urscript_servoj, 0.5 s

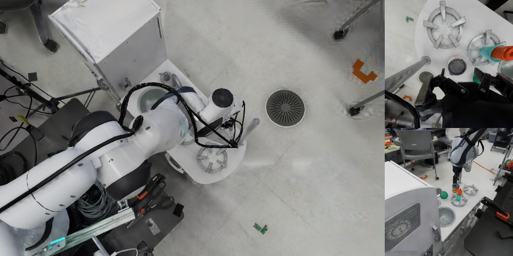R joints -10 74 3 -75 -7 149 -32, 672 -78 89, -2 1 -100, -48 88 1, 87. Camera 391 -257 1376, 15 17 -97, 75 -66 0
servoj([-0.1736, 1.2893, 0.0559, -1.3126, -0.1173, 2.5948, -0.5635])
rq_move(3)

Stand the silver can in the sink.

servoj([-0.1763, 1.2982, 0.0564, -1.3078, -0.1179, 2.6088, -0.5591])
